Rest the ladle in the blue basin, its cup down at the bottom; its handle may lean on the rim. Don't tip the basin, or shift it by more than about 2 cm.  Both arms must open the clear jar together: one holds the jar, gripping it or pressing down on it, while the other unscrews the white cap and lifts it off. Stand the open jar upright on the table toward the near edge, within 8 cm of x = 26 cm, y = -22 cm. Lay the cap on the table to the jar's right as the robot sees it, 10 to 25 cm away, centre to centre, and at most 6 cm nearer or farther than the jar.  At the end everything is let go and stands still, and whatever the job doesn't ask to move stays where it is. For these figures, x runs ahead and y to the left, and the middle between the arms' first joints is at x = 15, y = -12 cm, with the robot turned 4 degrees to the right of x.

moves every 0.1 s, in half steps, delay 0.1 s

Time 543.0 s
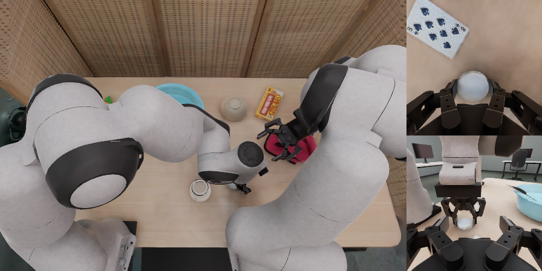C568 R552700316415525455453499588085e567585293 L529731295499600500548500412052e455582282

hold
hold
hold
hold
L500500503500500500516
L500500500500500500516
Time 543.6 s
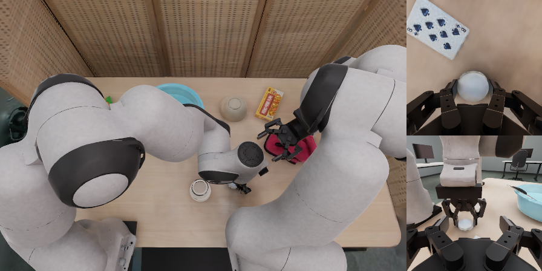C568 R552700316415525454453500588085e567585293 L529731295499600500548501412052e455582282

L500496500500500500516
L500494500500500500510
L500468500
L498444499
L496408499
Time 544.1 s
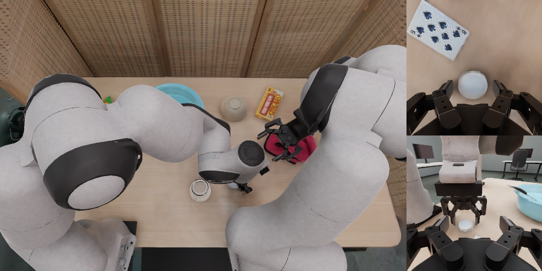C568 R552700316415525454453500588085e567585293 L530727295500600500548501412068e453580280

L494394498
L494400495
L495414496
L495446496
L496466499
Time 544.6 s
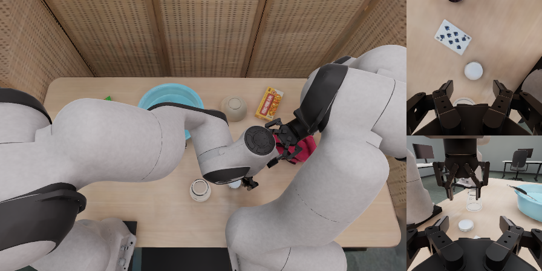C568 R552700316415525454453500588085e567585293 L530704295499600501548501412068e443570265

L497490498
hold
hold
hold
hold
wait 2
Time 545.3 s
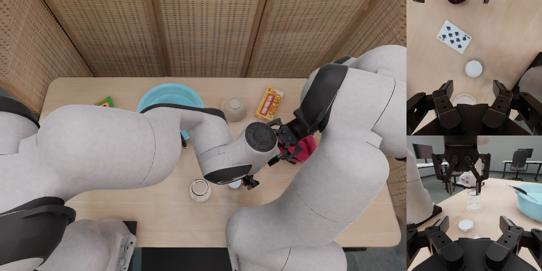C568 R552700316415525454453500588085e567585293 L529701295499600500548501412068e441568262

hold
hold
hold
hold
hold
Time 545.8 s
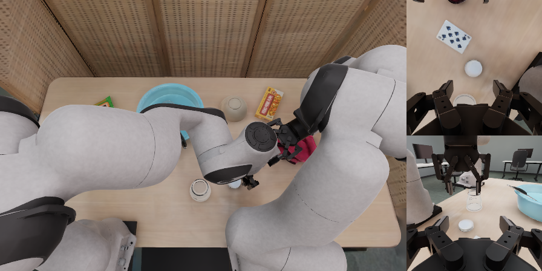C568 R552700316415525454453500588085e567585293 L529701295499600500548501412068e441568262

hold
hold
hold
hold
hold
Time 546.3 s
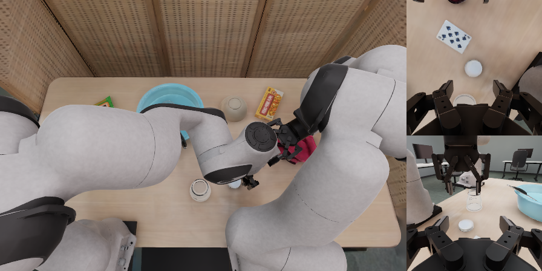C568 R552700316415525454453500588085e567585293 L529701295499600500548501412068e441568262

done
